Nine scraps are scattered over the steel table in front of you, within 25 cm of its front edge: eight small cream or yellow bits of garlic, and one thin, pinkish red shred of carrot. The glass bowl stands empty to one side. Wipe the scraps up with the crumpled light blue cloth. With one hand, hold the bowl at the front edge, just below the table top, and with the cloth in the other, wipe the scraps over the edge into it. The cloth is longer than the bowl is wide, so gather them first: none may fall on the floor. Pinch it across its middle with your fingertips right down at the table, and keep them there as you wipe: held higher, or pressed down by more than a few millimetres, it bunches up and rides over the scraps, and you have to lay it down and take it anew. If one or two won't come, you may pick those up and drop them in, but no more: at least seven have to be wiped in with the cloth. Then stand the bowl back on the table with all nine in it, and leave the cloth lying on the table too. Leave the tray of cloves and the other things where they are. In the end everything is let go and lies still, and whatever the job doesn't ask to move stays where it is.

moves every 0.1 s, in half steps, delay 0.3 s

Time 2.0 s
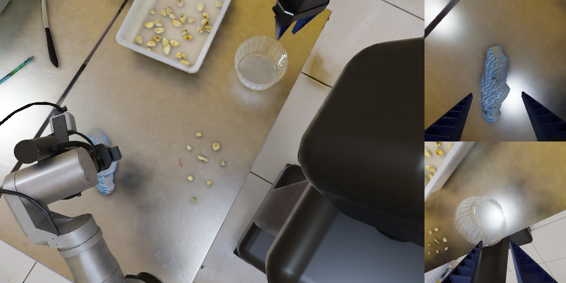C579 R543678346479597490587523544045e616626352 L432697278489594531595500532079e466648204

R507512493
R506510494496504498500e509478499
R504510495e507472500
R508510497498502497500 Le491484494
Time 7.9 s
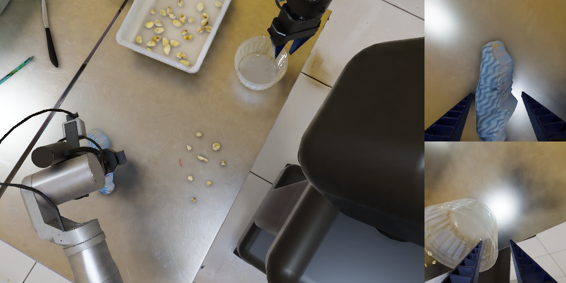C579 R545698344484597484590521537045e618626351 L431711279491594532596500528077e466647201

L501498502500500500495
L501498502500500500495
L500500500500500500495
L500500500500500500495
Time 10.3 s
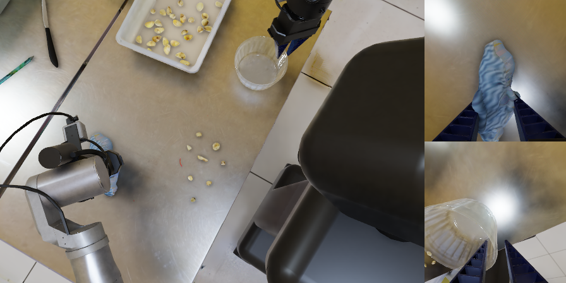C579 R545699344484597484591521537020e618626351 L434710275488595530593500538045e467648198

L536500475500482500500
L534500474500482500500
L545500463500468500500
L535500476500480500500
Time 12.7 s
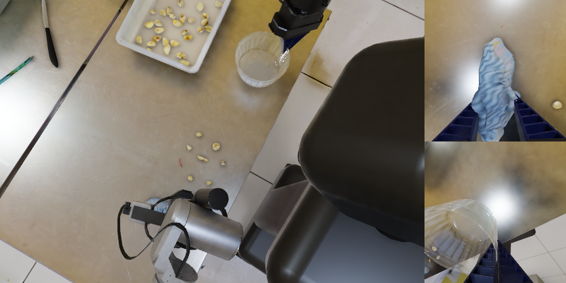C579 R545693344484597484591521537005e617623352 L477710244468595507521500598046e472652181

L510500494500496500500
L510500494500496500500e485482507
L506500494e477472509
hold
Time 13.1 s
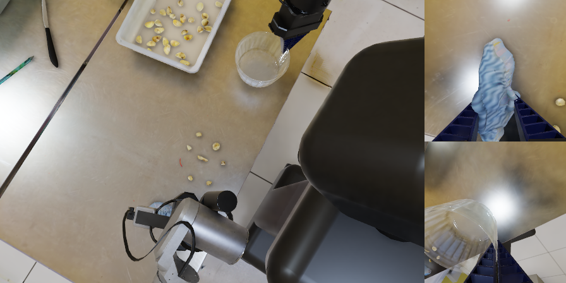C579 R545693344484597484591521537005e617623352 L479710243468594506517500599046e470649182

hold
hold
hold
hold
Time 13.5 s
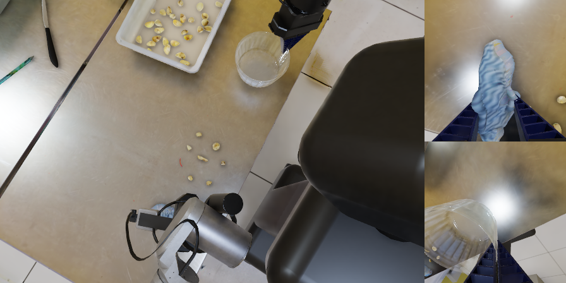C579 R545693344484597484591521537005e617623352 L480710242467594505515500599046e468646184

hold
R529500489 L509500515
R556500480 L517502532
R547502480 L514502527
R545500482 L511502526
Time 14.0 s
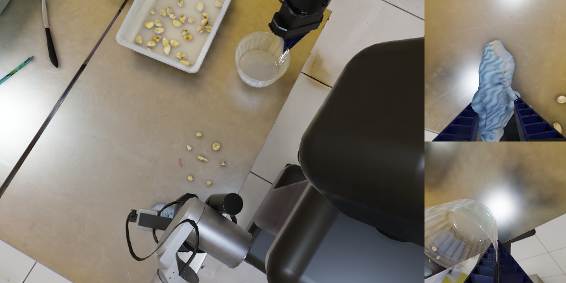C579 R546693344484597484591521537005e619623351 L480710242467594505515500599046e467646185

R559500478 L515502535e486488553
R548502482 L511502529
R546500483 L508502528
R557500479 L510502536e492486547
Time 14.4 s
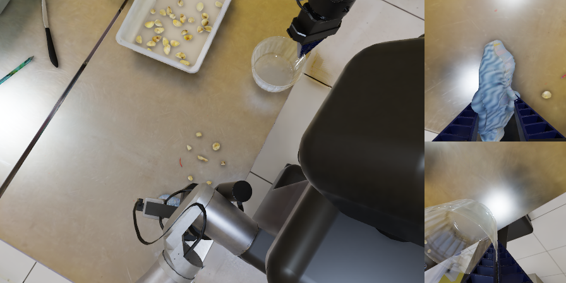C579 R557693340484597484590521537005e628623344 L483710248468594505515500599046e466647193

R548502482 L508500528e486476542
R546500483 L506500529
R557500479 L510500536
R548502482 L510500527
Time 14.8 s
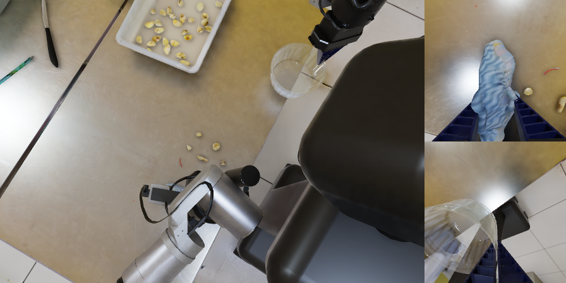C579 R567693336484597484591521537005e638624333 L486710255468595505515500599046e465645203

R546500483e531482448 L508500528e490470541
R559500478e536476428 L510500536500500500500e490464553
R547500480 L505500530
R536510482 L507502531
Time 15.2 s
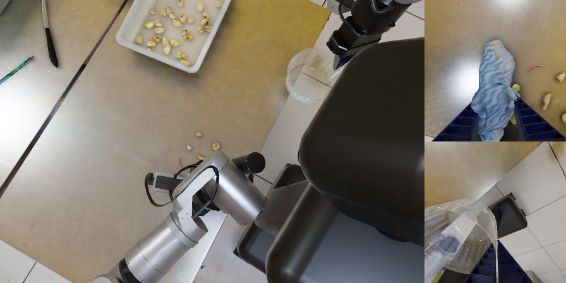C579 R577693333484597484590521537005e645625322 L488710261468595505515500599046e465644210

R541520475 L514502541e504478549
R525542468 L515500547e504468556
R502560468 L512498546
R488564465 L513500544
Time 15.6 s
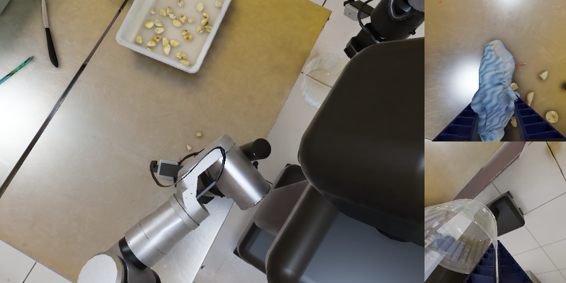C579 R587695329484597484590521537005e650622311 L490710268468595505516500599046e465640219

R483564466 L512500542
R487544475 L506500529500502500500e503464536
R487544475 L507500526500506500500e499454533
R485558476 L500498531499508503500
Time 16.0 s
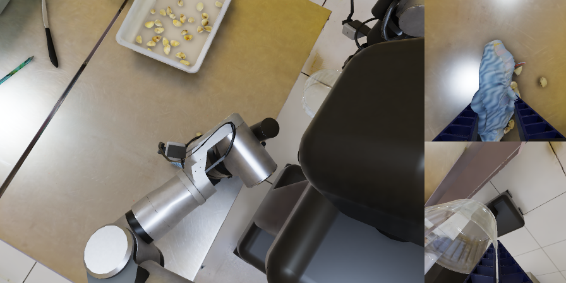C579 R588707324485598485591520537005e650626305 L493711277468595505516500599046e467636229

R487544475 L503500524
R487544475 L496500512500516500500
R484558474 L491500508502530499500e484468493
R487542475 L493500504503522501500e486468497
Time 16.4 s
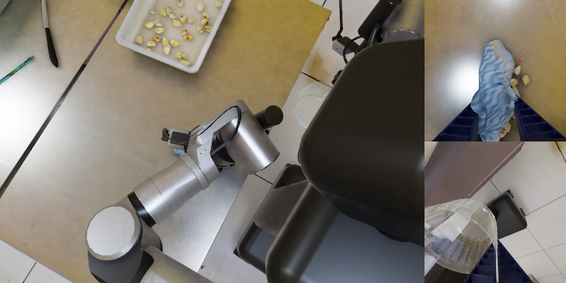C579 R586717320485598484591520537005e649632303 L495710283468595506519501598046e468631235

R479532470 L489500502501524502500
R469536465 L484500501500534500500
R453522451 L481500500500536500500
R447508448 L484500501501536502500
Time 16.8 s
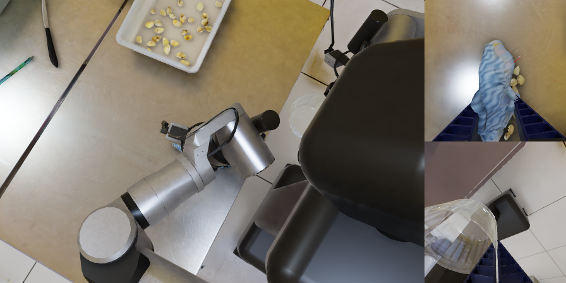C579 R584726316485598484591520537005e646638301 L494710284470595512536500593046e466626234

R440500445 L483500503501536502500
R440498445 L482500502500536500500
R440496445 L482500504500534500500
R441496447 L483500506501534502500e488496472
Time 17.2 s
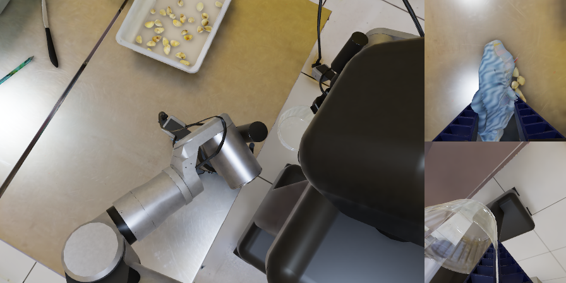C579 R576730307485598485591519536005e642646299 L490710284474595519560500580046e463623229

R440496445 L484500505501536502500e489498471
R440496445 L485500507500536500500
R440496445 L486500508500534500500
R441496447 L483500511500534500500
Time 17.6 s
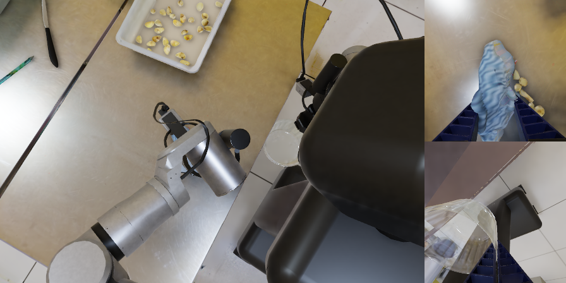C579 R565731297486598485591519536005e635655297 L487710285480595526580500561046e460620223

R465498466 L485500509500534500500
R486498485e494504518 L483500511501534502500
Re501498525 L486500511500534500500
R495498496 L484500512498534501500e498500489
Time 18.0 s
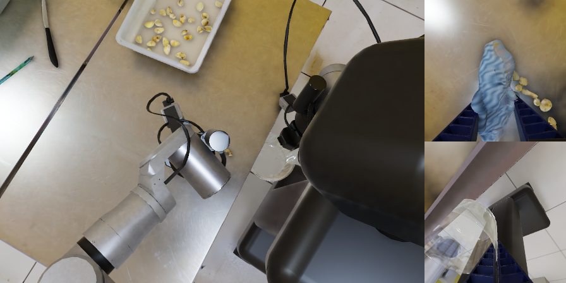C579 R554730288485598484591520537005e627663294 L485710287489595530593499536046e458618219

R495498496 L494500513501532502500e500506496
R496498498 L507500515502528499500
L526500508500516500500
Re501496525 L540500504
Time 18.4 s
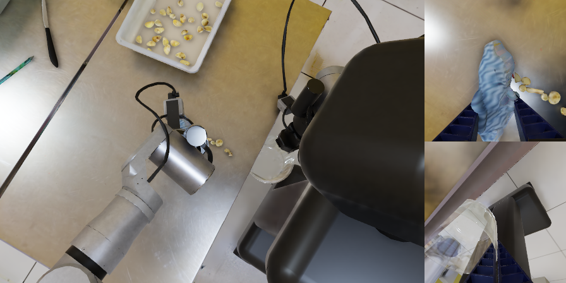C579 R554730287485598484591520537005e626664297 L483710290497595532600500510046e457616217

Re502496527 L552502501
L548502501
L548500501
L549500500
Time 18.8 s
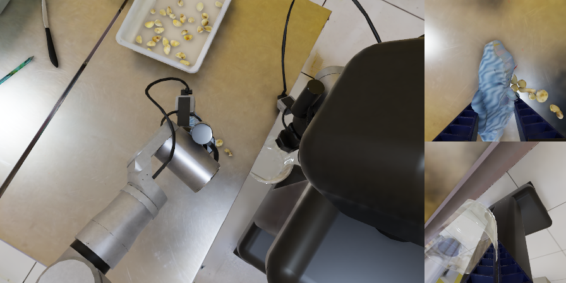C579 R553730287485597484591520537005e626664299 L489710291500595533600500501046e458617219

L549500500e511526521
Re501496525 L548500501e514528522
Re501496528 L552500503
L552500503
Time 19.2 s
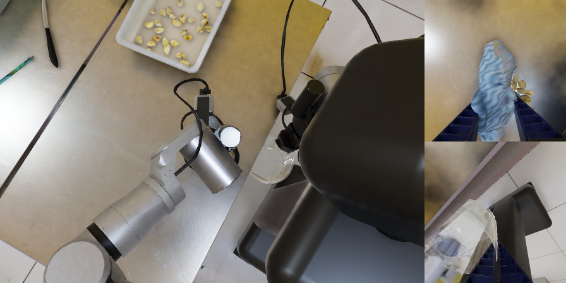C579 R553730287484597484591521537005e626663300 L499711291500595532600500500046e460619224

L552500501
L556502499
L556502499
L500500500500500500500
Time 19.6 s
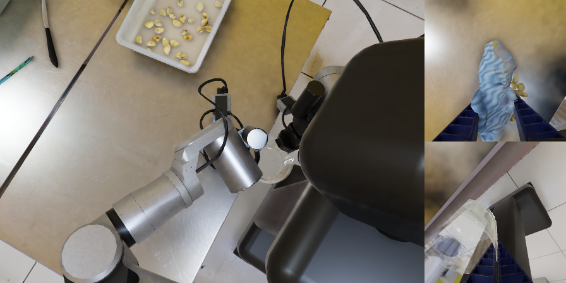C579 R553730287484597484591521537005e626663302 L508710292499594533600501501045e463623229

L500500500
L485502498
hold
L494502499
